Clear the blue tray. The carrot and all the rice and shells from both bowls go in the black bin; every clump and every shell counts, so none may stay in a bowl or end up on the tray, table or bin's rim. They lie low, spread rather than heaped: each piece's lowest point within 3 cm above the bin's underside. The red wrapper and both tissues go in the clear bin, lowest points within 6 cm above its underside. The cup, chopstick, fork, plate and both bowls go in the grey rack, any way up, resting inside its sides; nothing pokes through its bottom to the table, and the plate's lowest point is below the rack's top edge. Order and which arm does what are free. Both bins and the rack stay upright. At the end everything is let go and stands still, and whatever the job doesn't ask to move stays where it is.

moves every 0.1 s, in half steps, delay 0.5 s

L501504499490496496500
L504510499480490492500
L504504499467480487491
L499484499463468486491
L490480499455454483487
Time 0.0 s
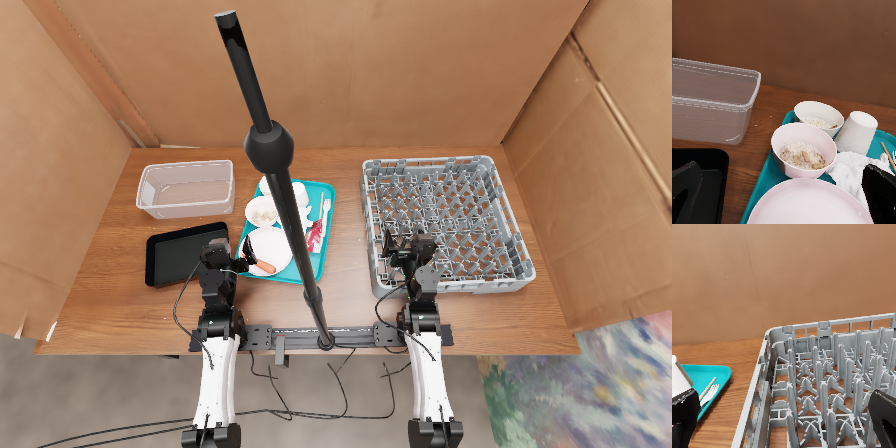C561 R554704352490503599598515510092 L430712348494513599598484509093

L483484500449444483491
L490484504446440477488
L503486508446442472491
L496476513453438470488
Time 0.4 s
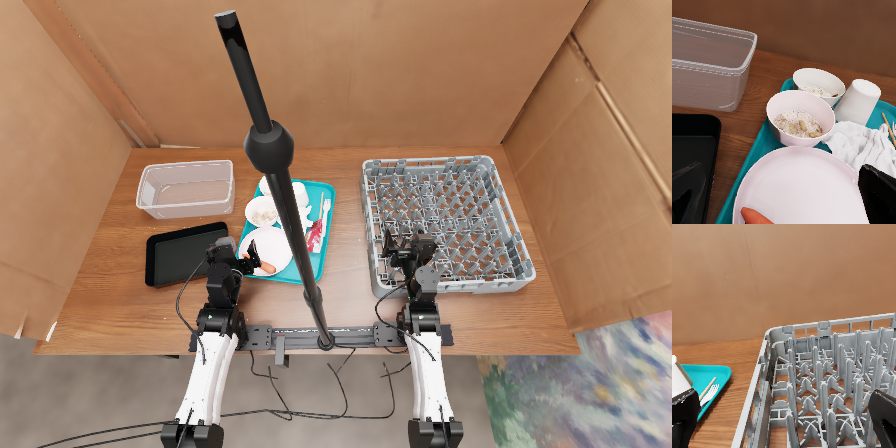C561 R554704352490503599598515510092 L434719347495533594598482512086

L487470516456434473491
L497476517455436472488
L510492518449440469491
L523508514446446466487
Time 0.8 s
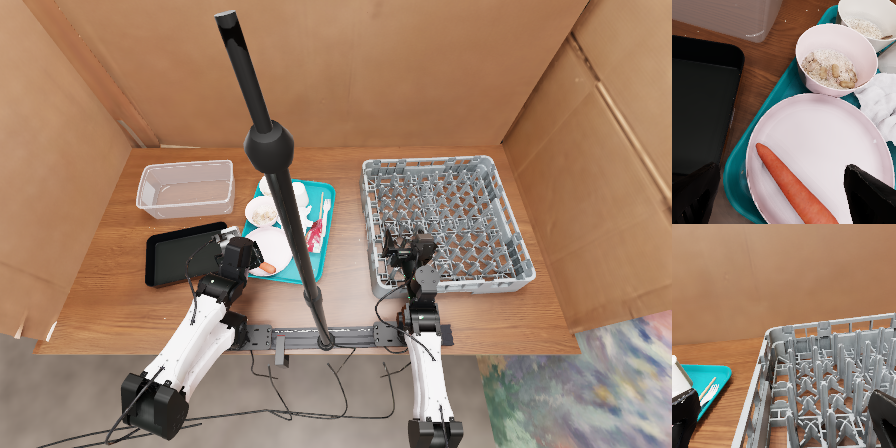C561 R554704352490503599598515510092 L434723344480571568592490538070

L528514514445448465491
L541530513458458469492
L551548514472468475495
L545548500483482483500
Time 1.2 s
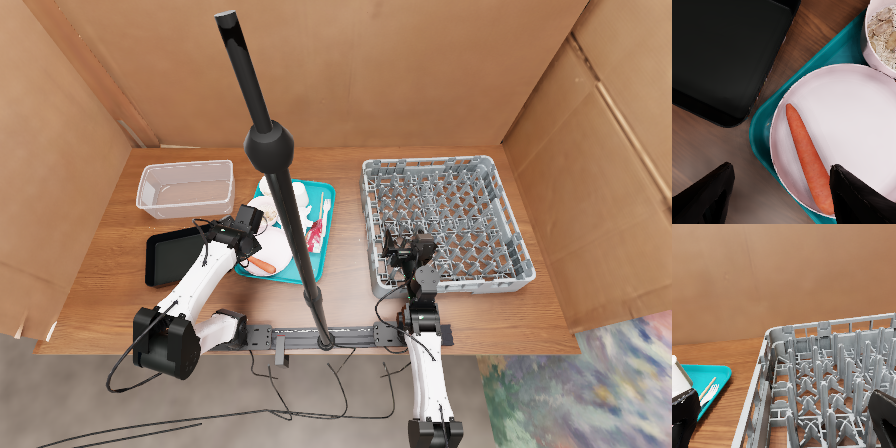C561 R554704352490503599598515510092 L433723343471592527575504566054

L537540497493490490500
L524522499500496494500
L513514493
L506508494
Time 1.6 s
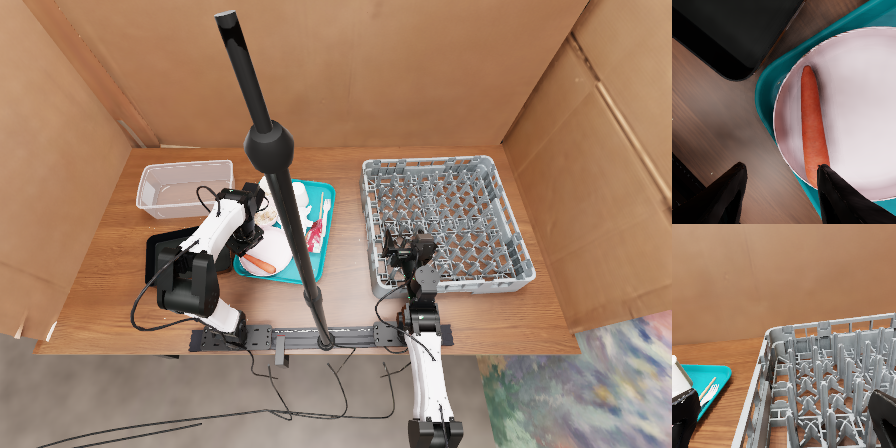C561 R554704352490503599598515510092 L436728343482598490559519578041

L506506497
L504506499
L504504499
hold
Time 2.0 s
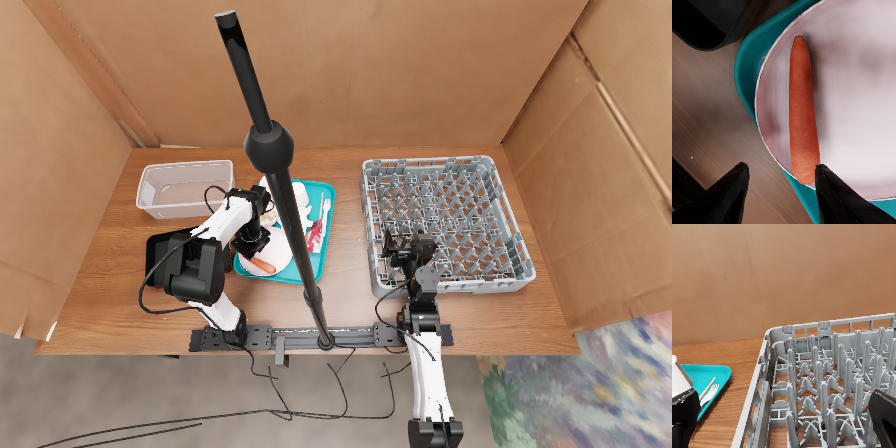C561 R554704352490503599598515510092 L441734343488598484556521580039

hold
hold
hold
L507516501499492499500
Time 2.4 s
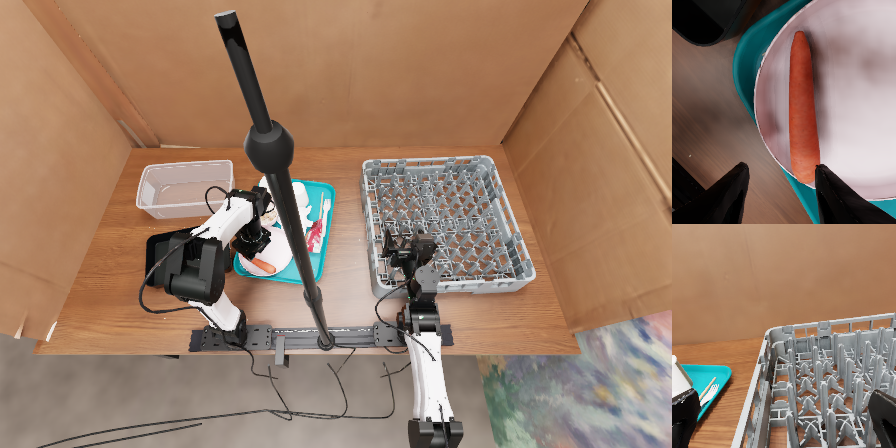C561 R554704352490503599598515510092 L442734342488598483556521580039

L514534503499484499500
L513558499496482499505
L508572494496482499505
L500570492496488501500
L494562489496492501500
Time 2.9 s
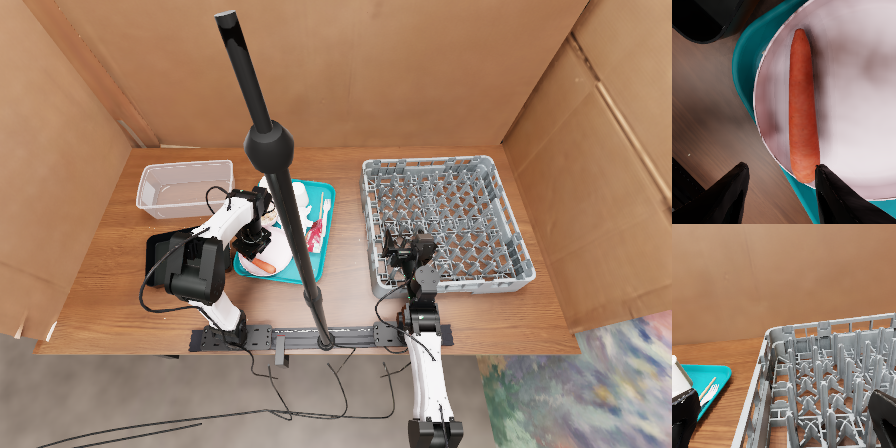C561 R554704352490503599598515510092 L442735343488598483555521581039

L493540490
L493524493
L496508499
L497500503501500501500
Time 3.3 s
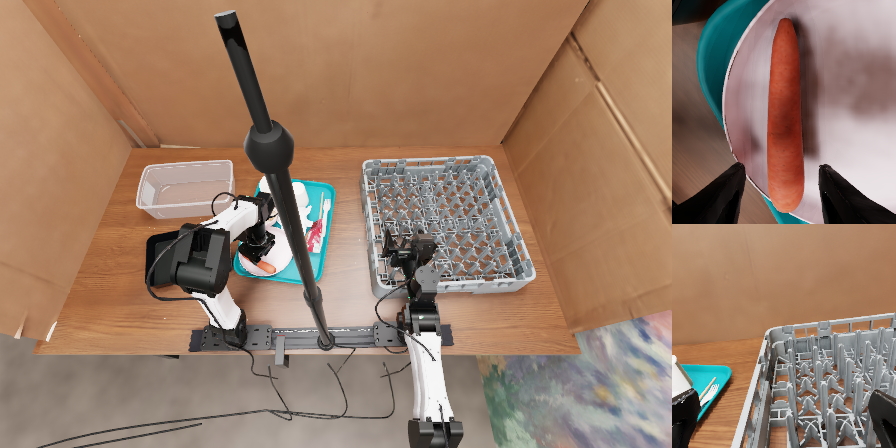C561 R554704352490503599598515510092 L444747343490598481549521585043

L497498503
L497498503
L496498504501500501495
L494498503501500501495
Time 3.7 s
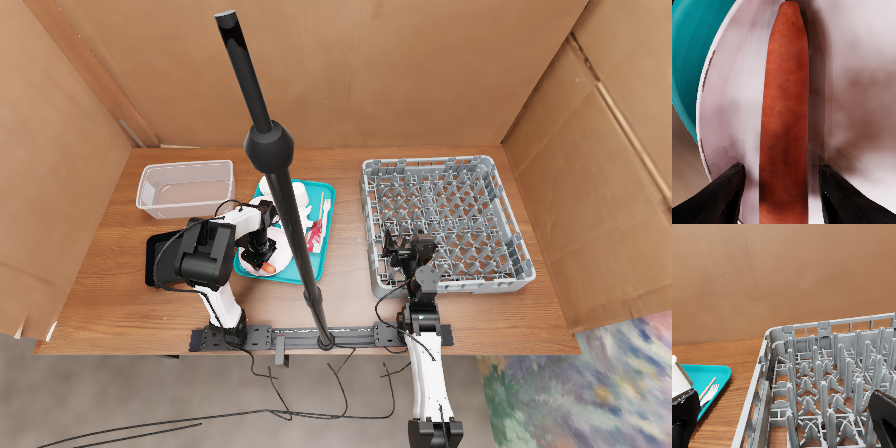C561 R554704352490503599598515510092 L444752342490598480548522585043

L496498501501500501492
L497498503501500501492
L497498503501500501492
L497498503501500501492
L497498503501500501492
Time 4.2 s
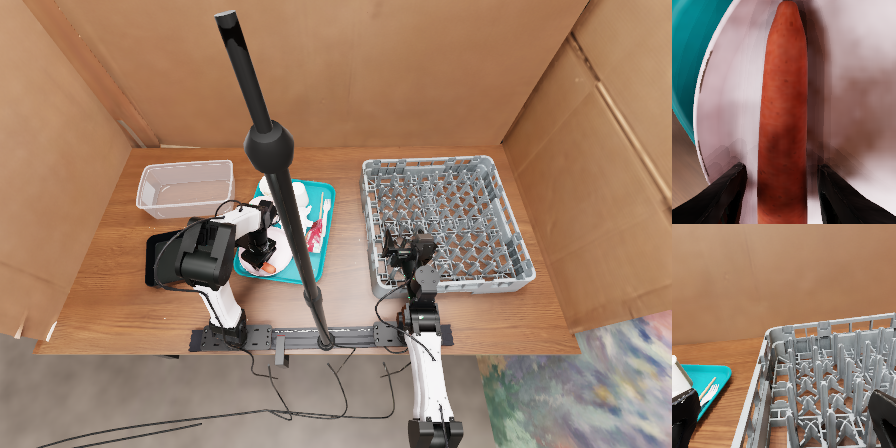C561 R554704352490503599598515510092 L444752342490598480548522585041

L499498501501500501492
L499498501501500501495
L499498501501500501495
L500468508506500500506
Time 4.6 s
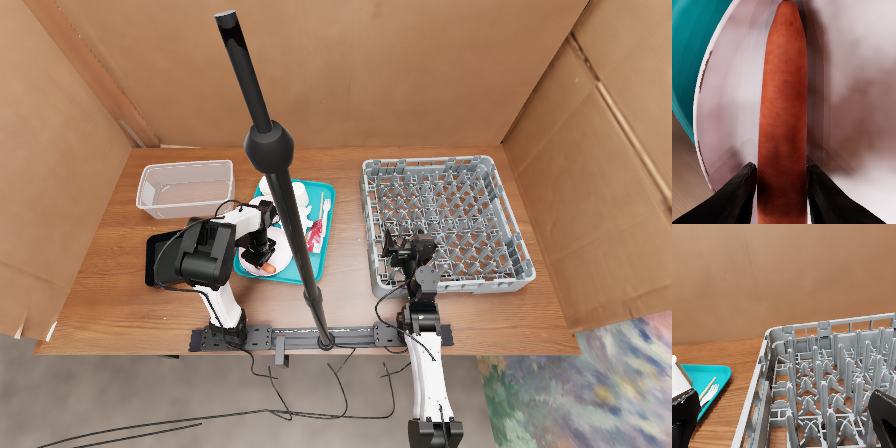C561 R554704352490503599598515510092 L444752342490598480548522585029

L500436514510500499500
L487420516507500499500
L477418520507500499500
L480446520507500499500
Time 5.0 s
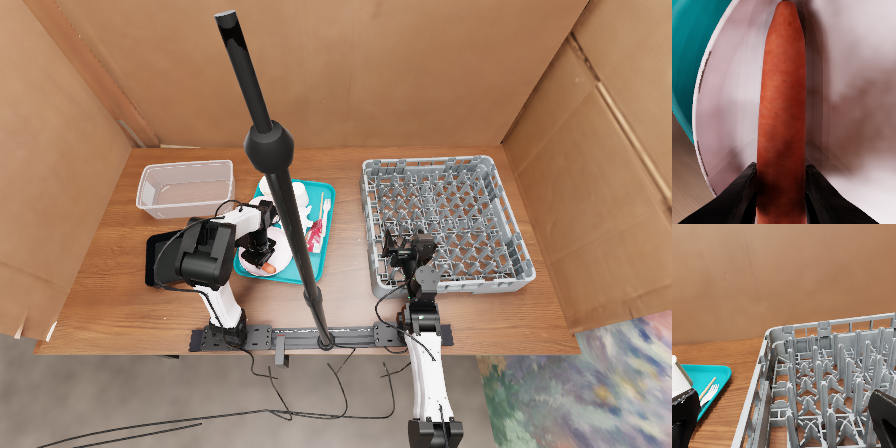C561 R554704352490503599598515510092 L444752342490598481548522585026

L489468517506502497500
L497480514506504497500
L499482516506502497500
L499482516506502497500
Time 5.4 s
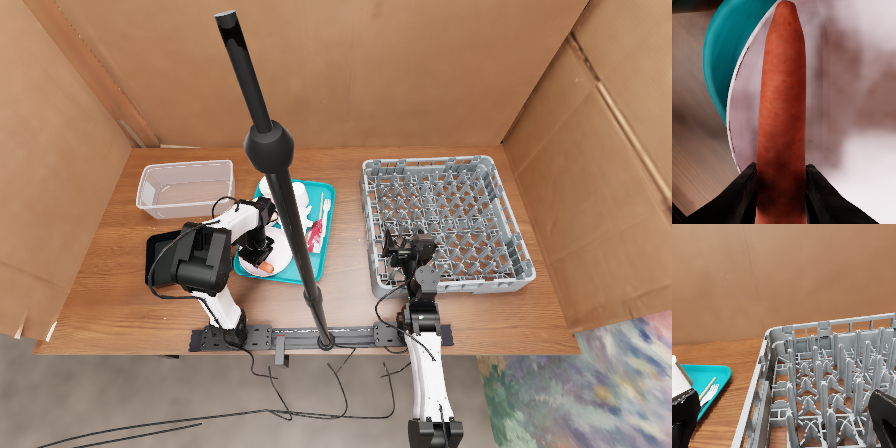C561 R554704352490503599598515510092 L442745341490597479547523585026

L499482516506502497500
L499486513
L501490507
L501496504
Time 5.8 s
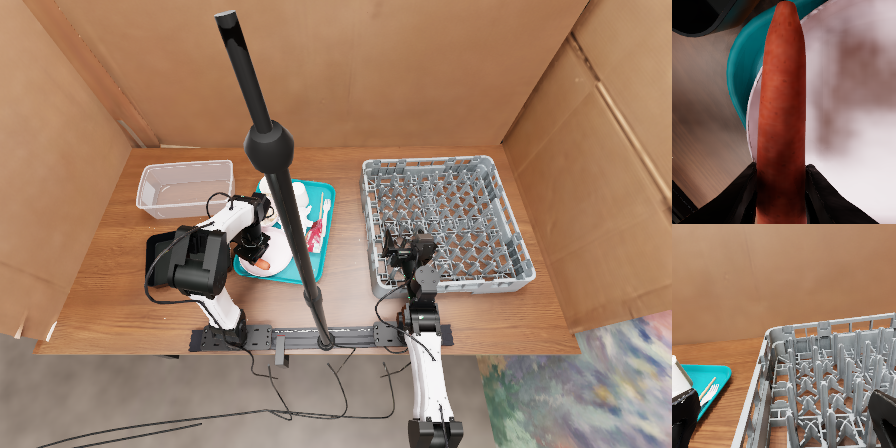C561 R554704352490503599598515510092 L441742341489597479547523585026

L501498501
hold
hold
L484492504500510500500
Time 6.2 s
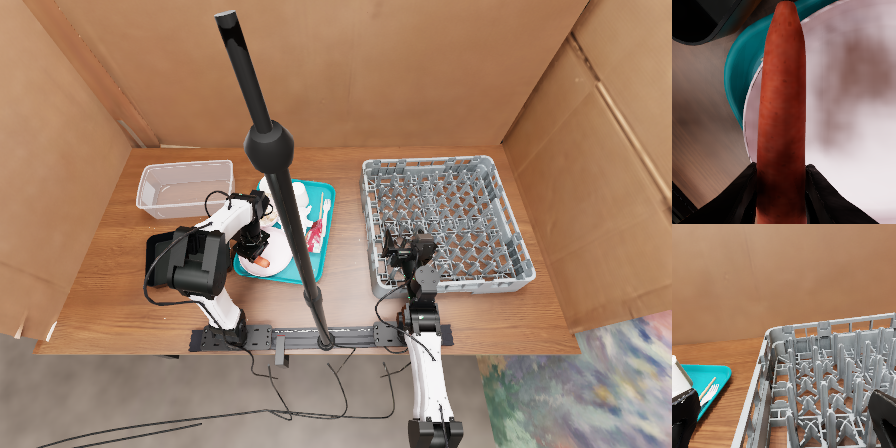C561 R554704352490503599598515510092 L440740343490598481547521585026

L466484509500522500500
L434470519501544501500
L407460526501562501500
L388466536504578504500
L384476543506588506500
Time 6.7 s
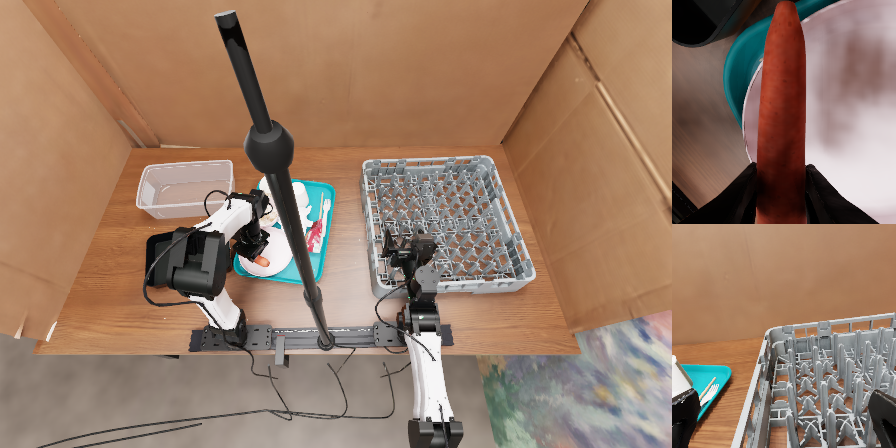C561 R554704352490503599598515510092 L440740343490598481548521585026

L386514527496594504500
L390544514484596501500
L411582496482582501500
L435616483477568500500
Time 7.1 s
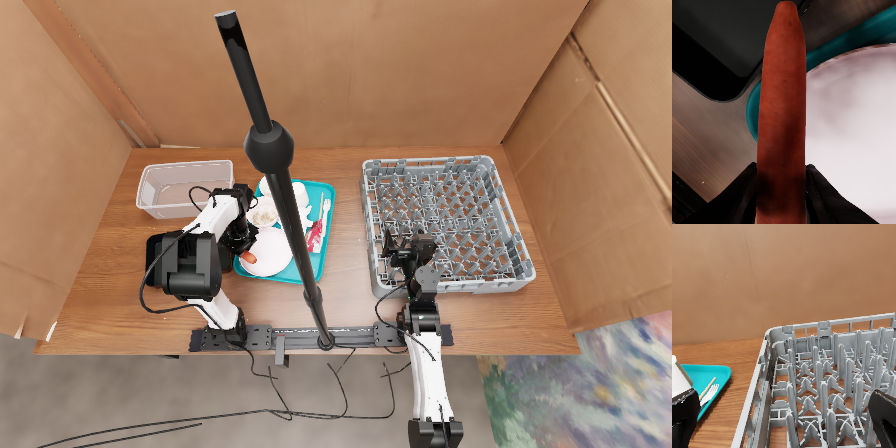C561 R554704352490503599598515510092 L427734347488598486565519574026

L470622468476546499500
L491618460477530497500
L501586467483516497500
L501560470487508499500
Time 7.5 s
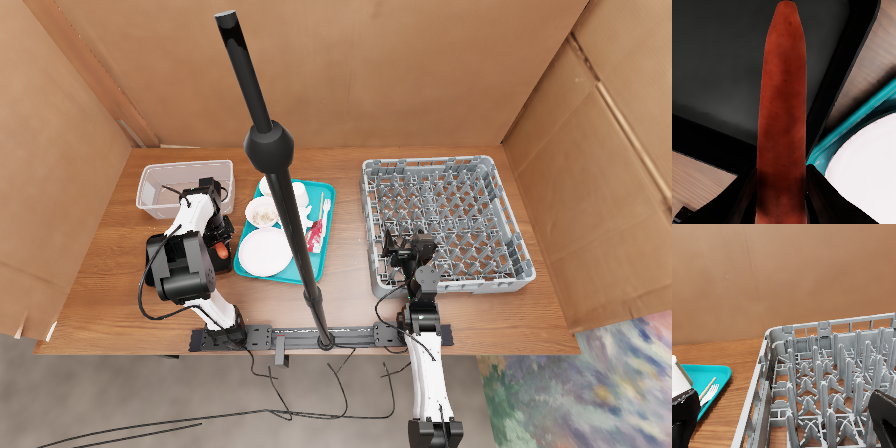C561 R554704352490503599598515510092 L410735353482598496586517549026

L499526484493504501500
L497506492496502501500
L499506490496502501514
L500506492497500500513
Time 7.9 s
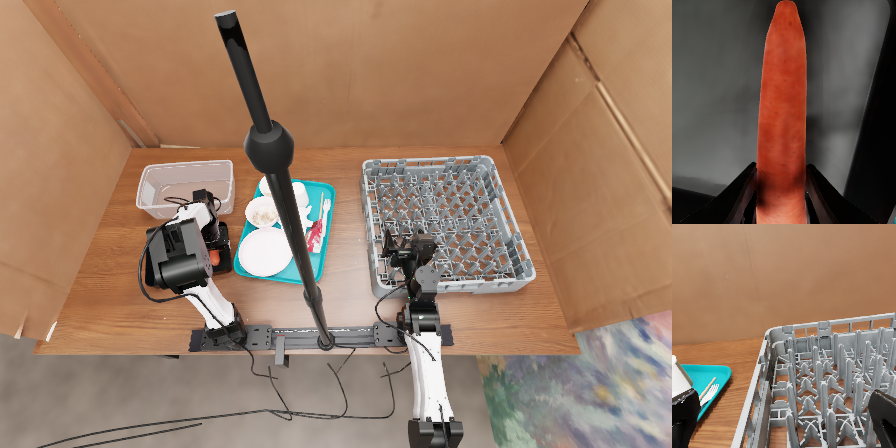C561 R554704352490503599598515510092 L403750353481598496594520528026

L499506493497500500507
L499506493
L500506494
L500508494
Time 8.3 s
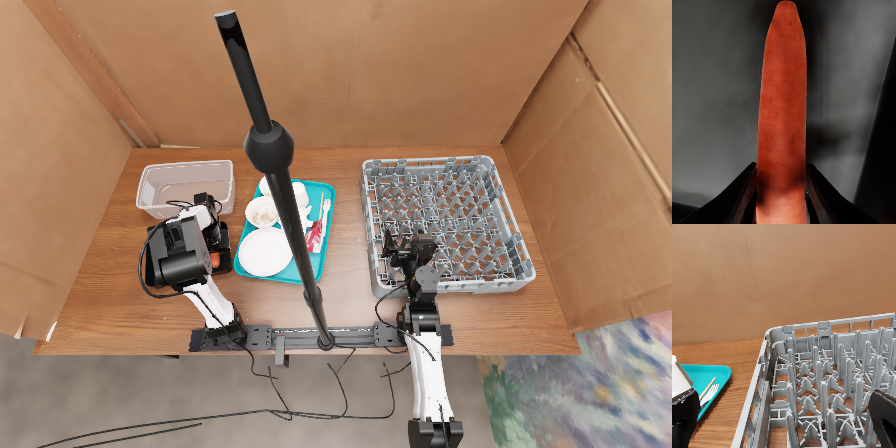C561 R554704352490503599598515510092 L403752353480598496595520525029

L500506494
L501506493
L501506493
L501506493
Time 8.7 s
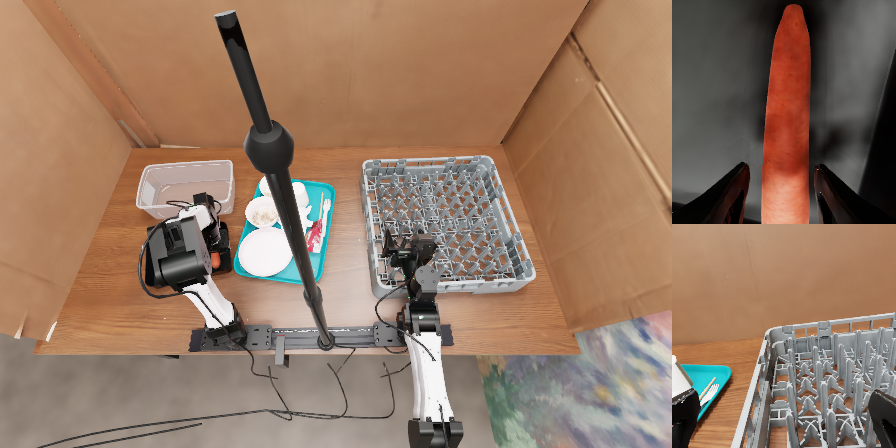C561 R554704352490503599598515510092 L402752352480598496595520525039

L501506493
L501506493
L503506494
L503506494
L503506494
L503506494
L501504496
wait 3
L497464508504500501500
L496428516510500504500
L513392533516502501500
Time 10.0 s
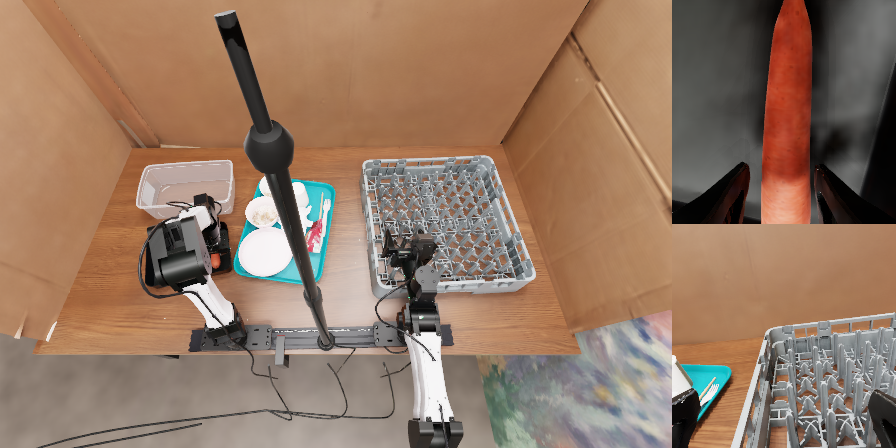C561 R554704352490503599598515510092 L403753352480598495595520525039

L528362554525504500500
L577374568527516493511
L626398575524526487511
L654430575516534482515
L661446570510534479511
L653454570508534477515
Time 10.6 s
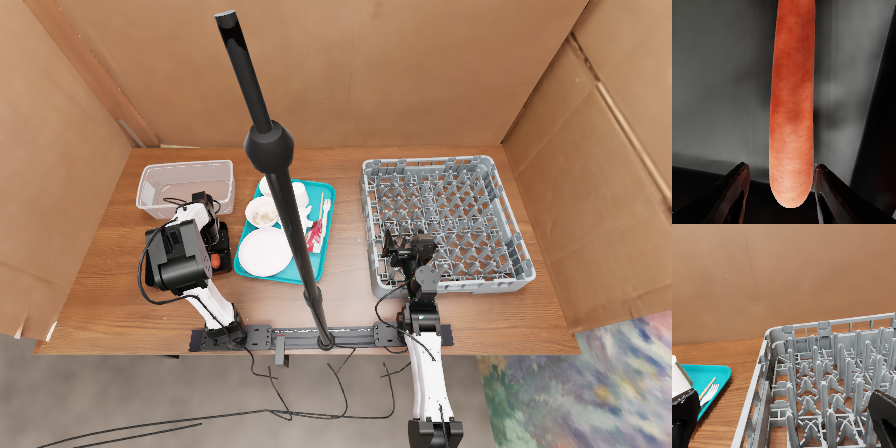C561 R554704352490503599598515510092 L404742349481598491595520523039

L649460566508534477510
L654466566508536477515
L666468566510538476511
L668476566508542477515
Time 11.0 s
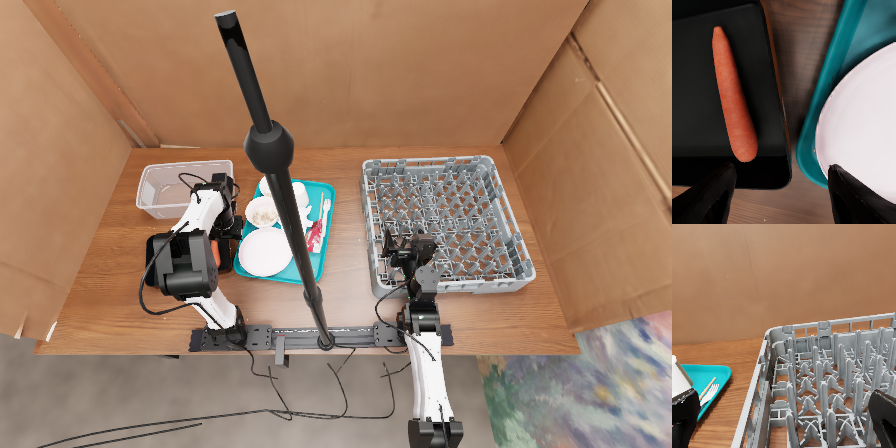C561 R554704352490503599598515510092 L422731357484599498598516507056

L663482560507546482510
L636512545507532484508
L612540527506518486500
L574542511503506489500
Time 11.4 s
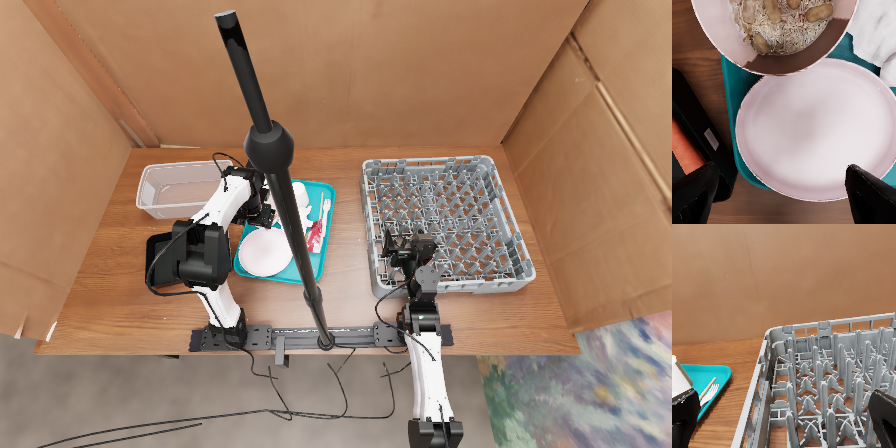C561 R554704352490503599598515510092 L445726367491600502598509485076

L548532500500500492500
L528516494499498493500
L523508494500500494500
L521504496500500494500
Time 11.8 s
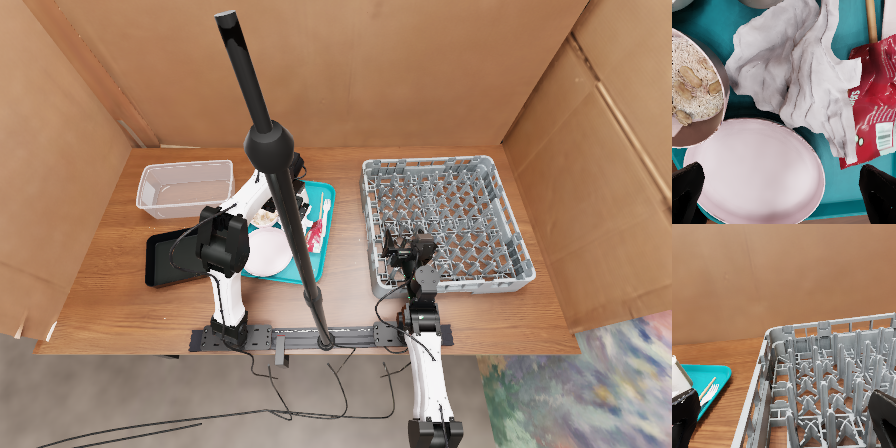C561 R554704352490503599598515510092 L469729376499600506593503464091

L521504496500500494500
L521502496500500494500
L521502496500500494500
L518500496
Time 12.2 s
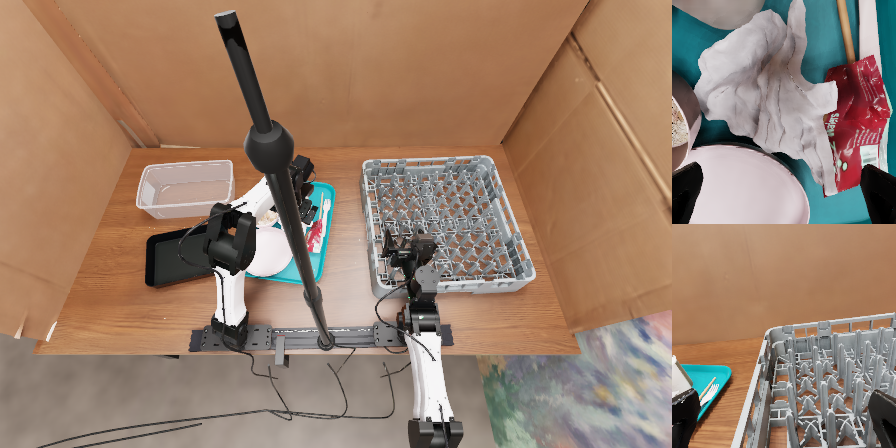C561 R554704352490503599598515510092 L472732377500600507593503464091

L511500497
L506500500
hold
hold
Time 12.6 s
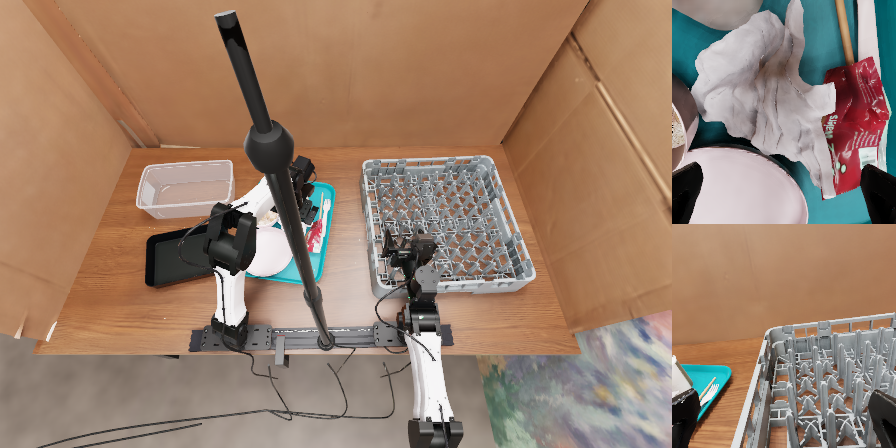C561 R554704352490503599598515510092 L474733376500600507593502463091

hold
hold
L493518501497502500500
L484536501
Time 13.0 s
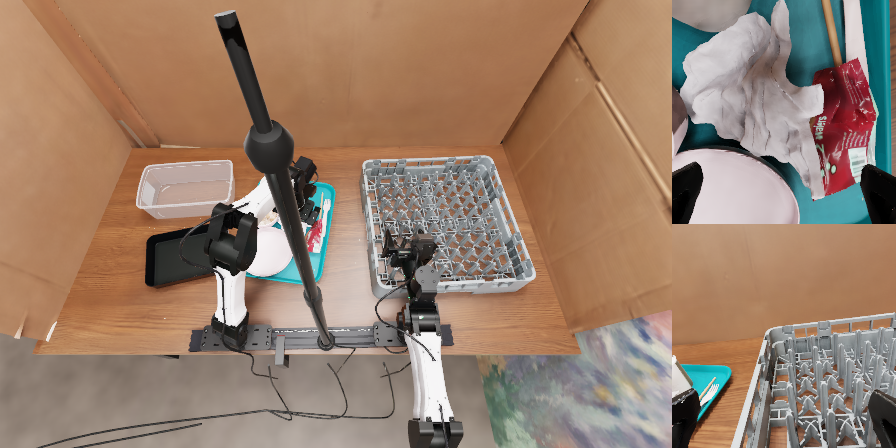C561 R554704352490503599598515510092 L475733376502600507593501464091

L487564496
L487582493
L487580493494502500500
L486570494496502501500
L487544499
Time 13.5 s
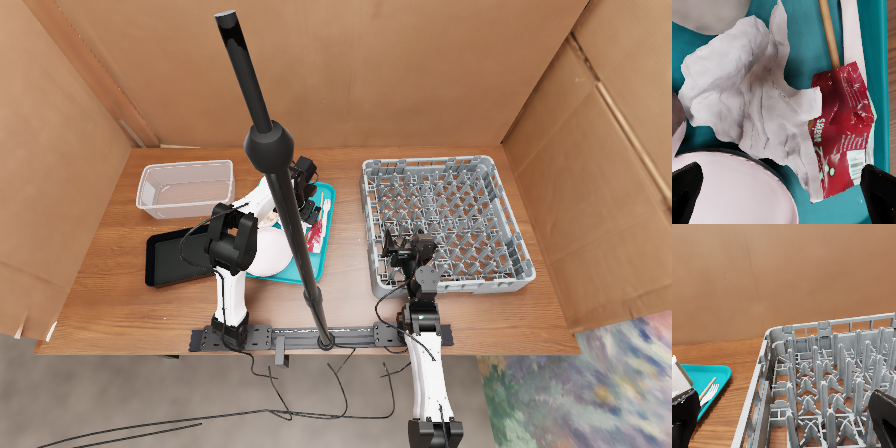C561 R554704352490503599598515510092 L475734376503600507593500464091

L487526501
L492510503
L496500501
L496500501500500500460
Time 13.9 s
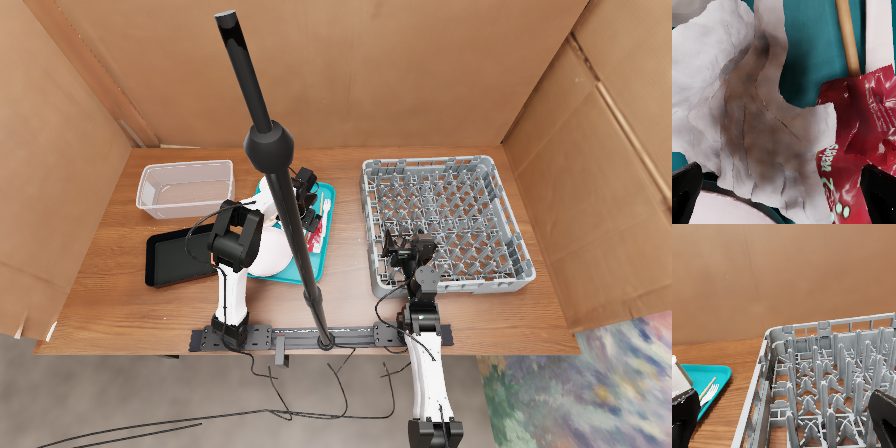C561 R554704352490503599598515510092 L475748375503600506593499463091

L496500501500500500460
L496500501500500500460
L496500501500502500460
L494500500500502500460
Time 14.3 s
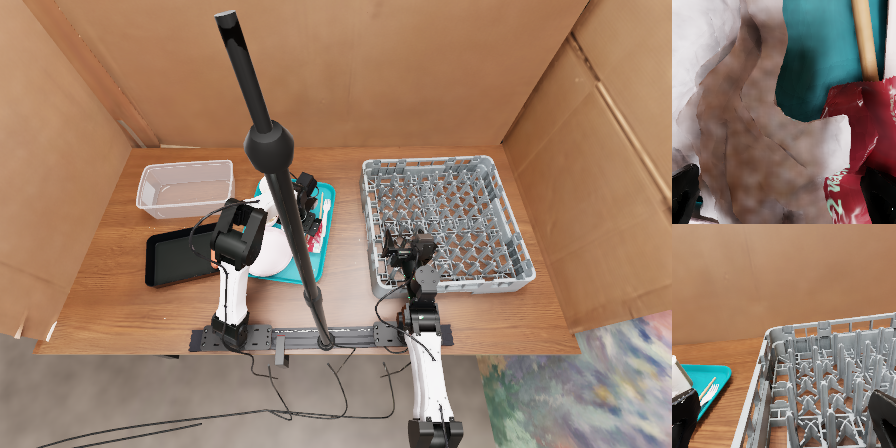C561 R554704352490503599598515510092 L475751375503600506593499463091

L496500501500500500460
L496500501500500500460
L496498501500500500460
L497460506504500499490
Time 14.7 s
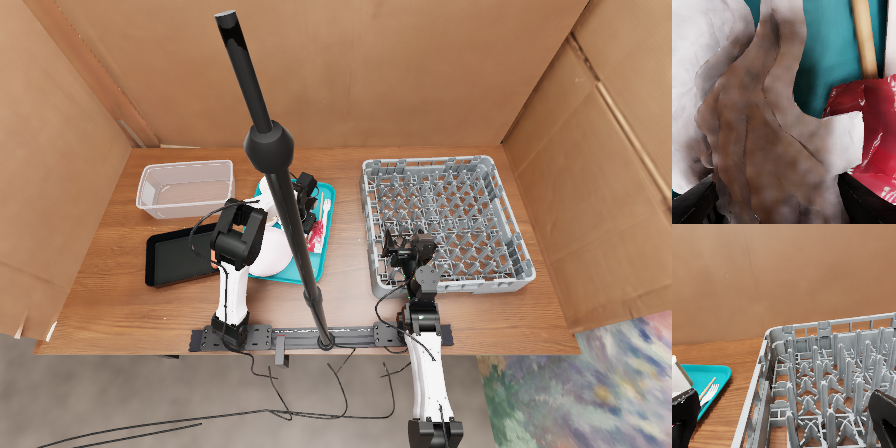C561 R554704352490503599598515510092 L475751375503600506593499463052

L500420511508500497490
L493400516506500497490
L490386530510500496490
L492404537514500494490
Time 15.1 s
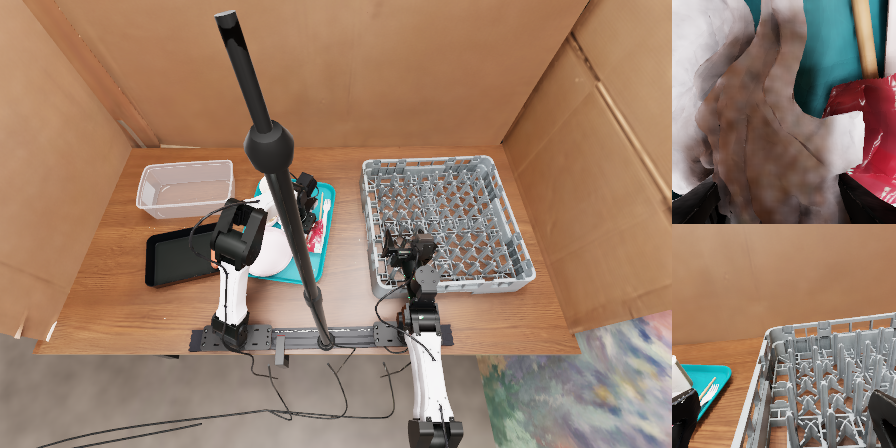C561 R554704352490503599598515510092 L475751375503600506593499463051

L493430530513500496490
L497452520510500496490
L500458517510500496490
L503460517510500496490
L504460518511500497490
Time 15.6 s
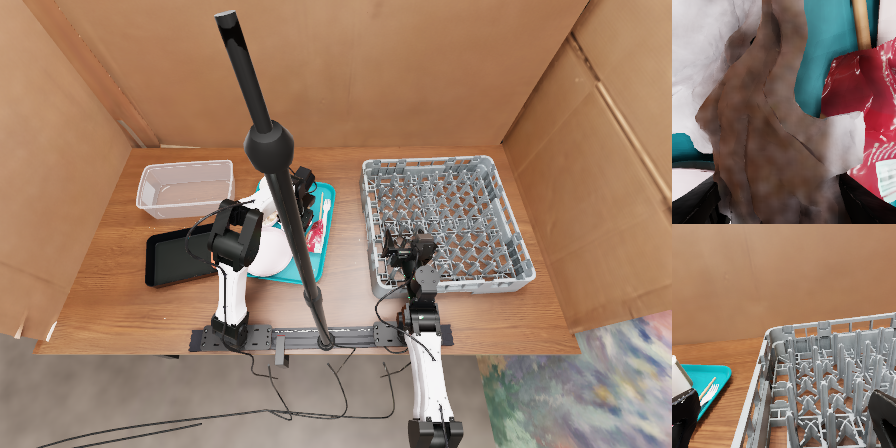C561 R554704352490503599598515510092 L473743374501600501593499463051

L504460518513500496490
L504460518513500496490
L503464514510500496490
L503472511508500497490
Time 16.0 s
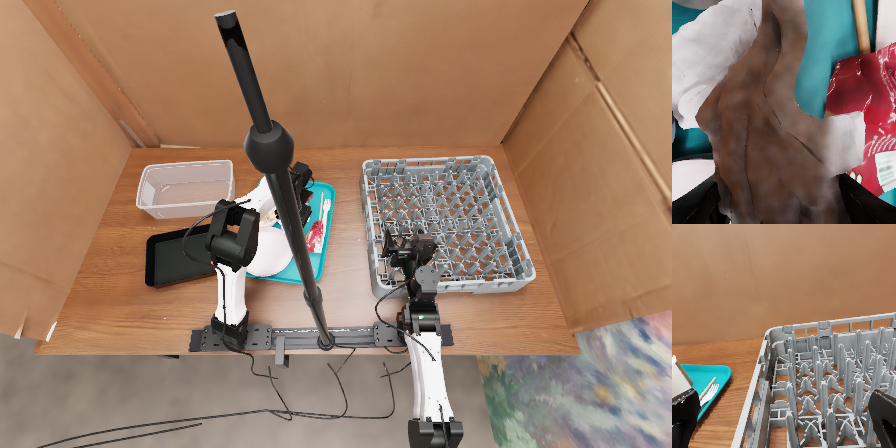C561 R554704352490503599598515510092 L472740375502600501593499463051

L500486506
hold
hold
hold
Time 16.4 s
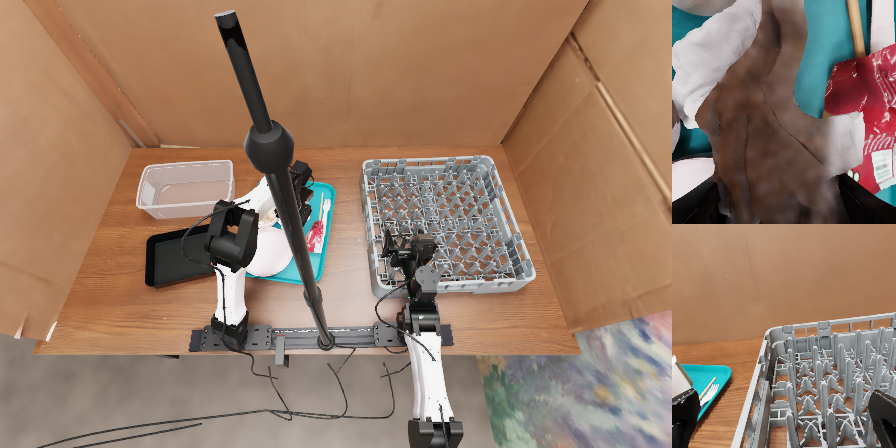C561 R554704352490503599598515510092 L472738376503600503593499463050

hold
hold
hold
L477492506500496503490
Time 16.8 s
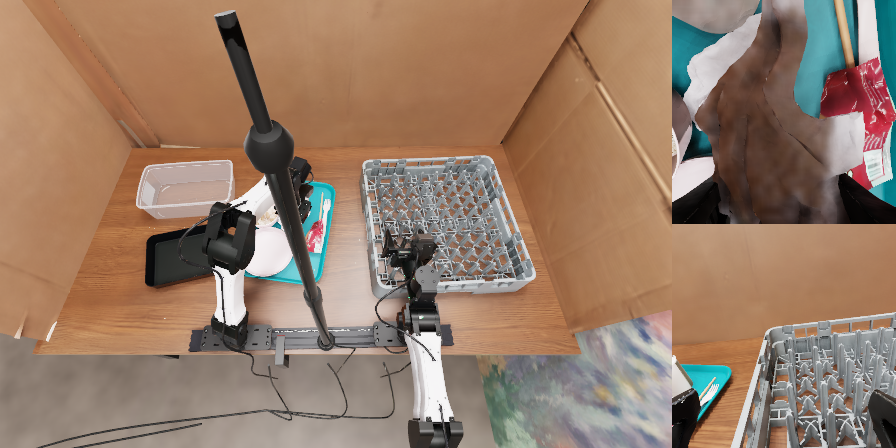C561 R554704352490503599598515510092 L472735377504600506593499463050

L455482511503494506490
L417460524507486507490
L395440534513482507490
L370428543517478508490
L359428546517476508490
L350458543511476508490
L347484543504476510490
L345496540504476510490
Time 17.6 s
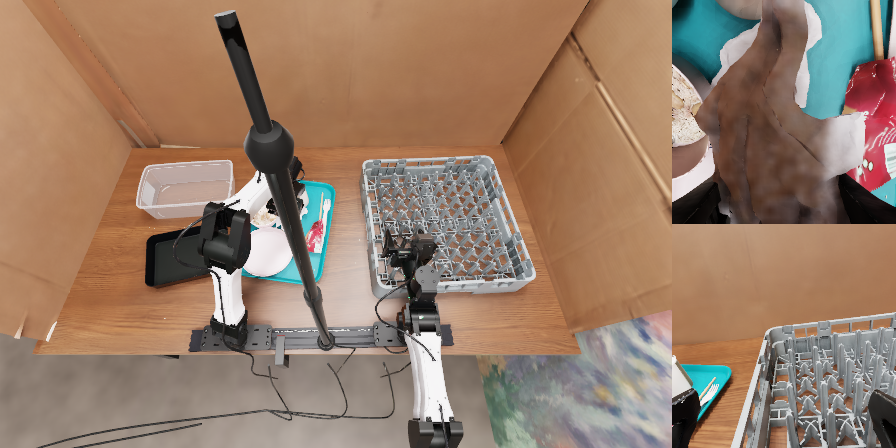C561 R554704352490503599598515510092 L464733378502600505595500468050

L346502544506476508490
L345518546504474507490
L346526550507474504490
L349530547504474501490
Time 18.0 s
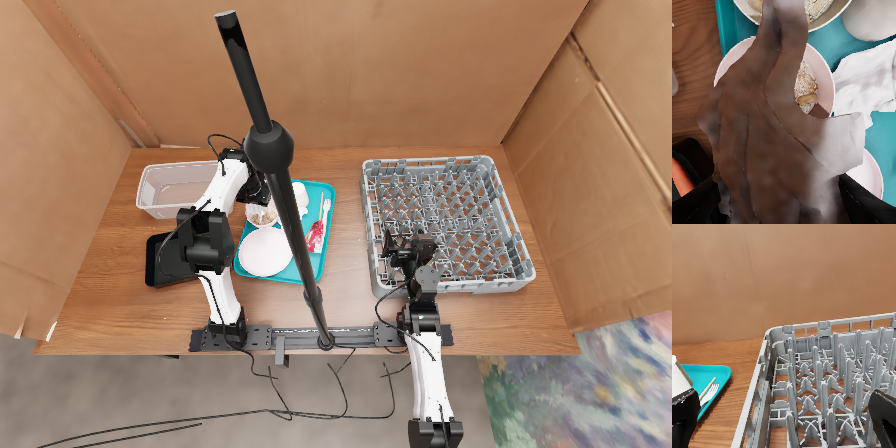C561 R554704352490503599598515510092 L439722385499599513599503485050

L352530544504476499490
L354532544504474496490
L357534544506474494490
L376536543507474496490
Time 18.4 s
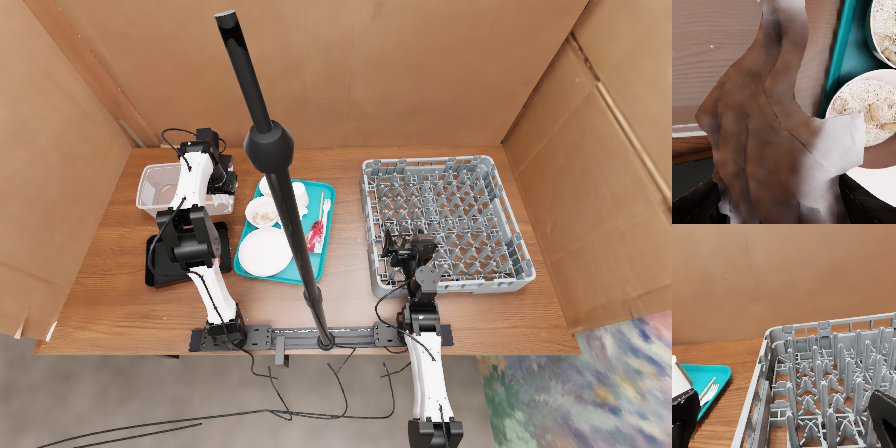C561 R554704352490503599598515510092 L412717392493598519600507503050

L393538540510474496490
L408546541514478500490
L412554543518478501490
L441596526504486496490
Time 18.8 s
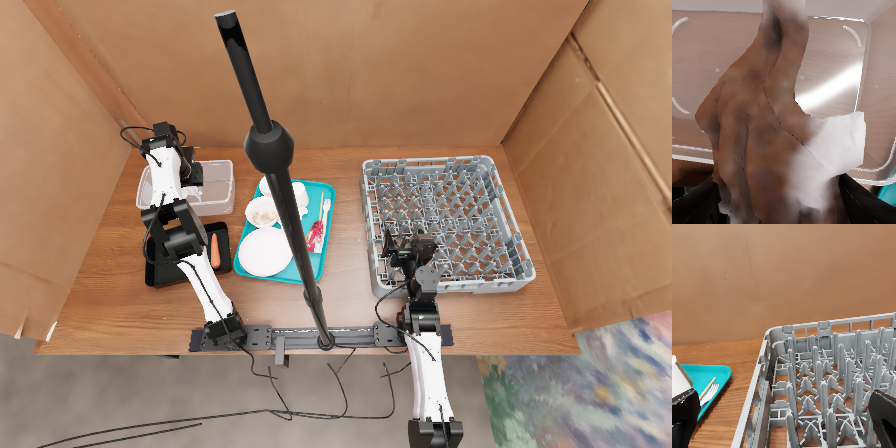C561 R554704352490503599598515510092 L384717398487596524597508521050

L469636509490492487490
L493652501486498486490
L504654499484500487490
L510648490484502487490
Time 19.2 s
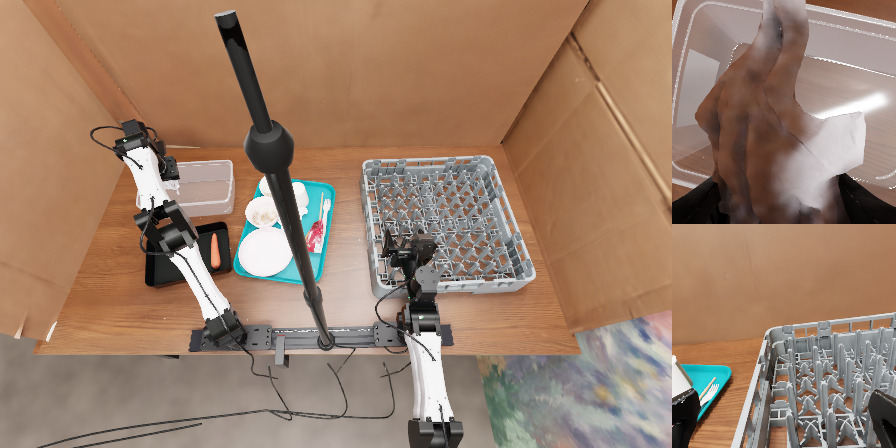C561 R554704352490503599598515510092 L364717404481593531594508534050

L508642489486502489490
L508622489487502490490
L510602487487502490490
L510556493492502494490
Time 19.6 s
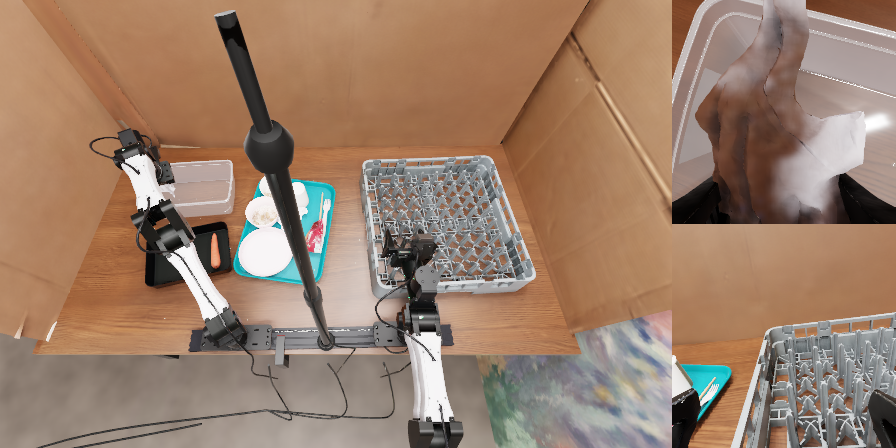C561 R554704352490503599598515510092 L357729407479592532592507539050

L508520500497502497490
L507518501497502497528
L507520501497502497528
L507520501499502499523
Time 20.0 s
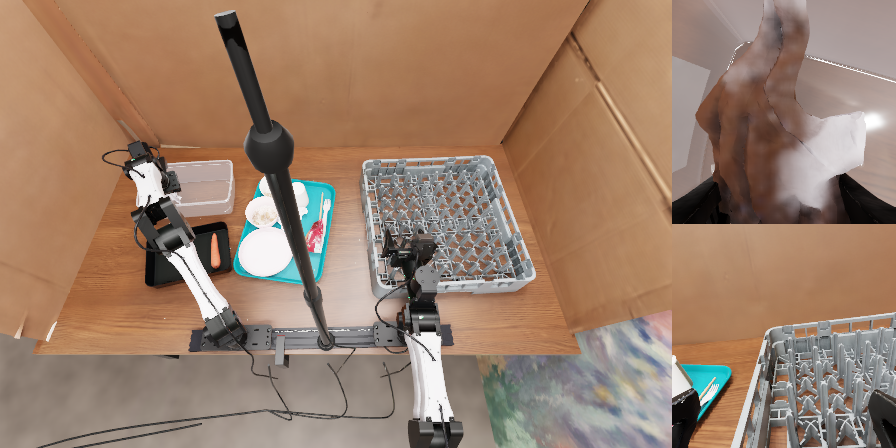C561 R554704352490503599598515510092 L356741407481593530592507538050

L507518501
L508520500
L508520497
L508516500
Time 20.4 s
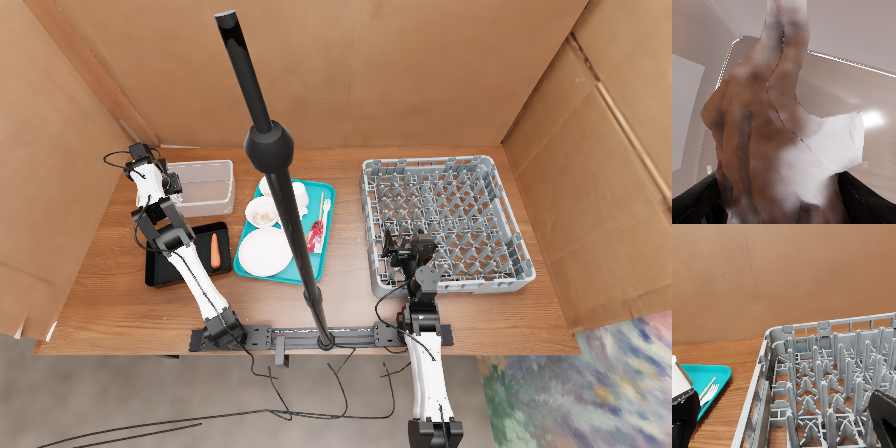C561 R554704352490503599598515510092 L356742407481593530592507538065

L507510501
L506508503
L506508503
L506506503
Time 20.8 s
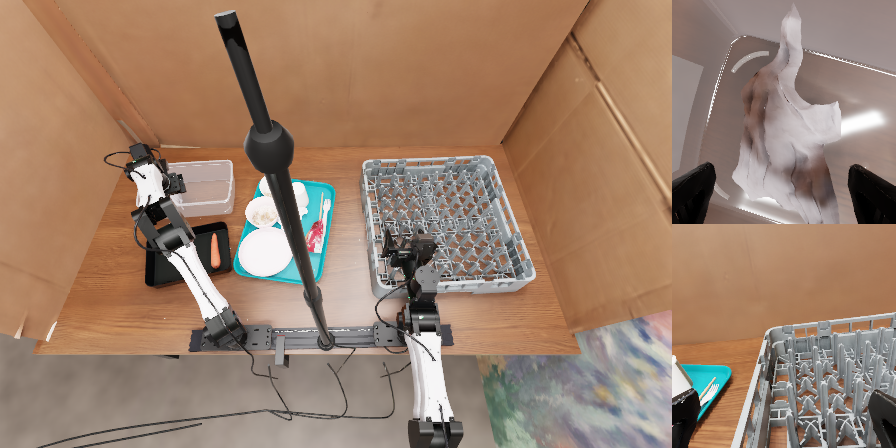C561 R554704352490503599598515510092 L356743407481594530592507538077

L504506501
L503506500
L503504500
L501504501
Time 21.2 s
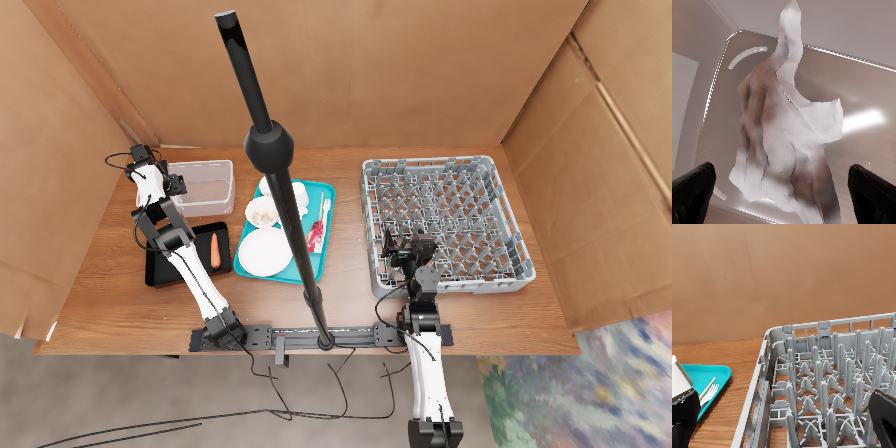C561 R554704352490503599598515510092 L357744407481594530592507537077

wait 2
L500466500
L500430500503500503500
L497402506506500503500
L496394504506500503500
L506362511516502510500
L518354516523504514500
L549390496507504507500
L574398489499506504500
L586430484499506504500
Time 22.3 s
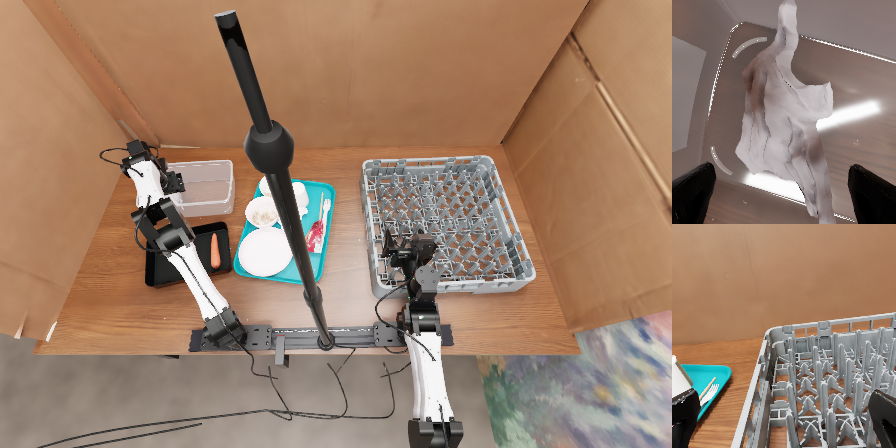C561 R554704352490503599598515510092 L358736404483595527593506537077

L589460481501504507500
L610478460497504503500
L626484447493508501500
L638486446493510501500
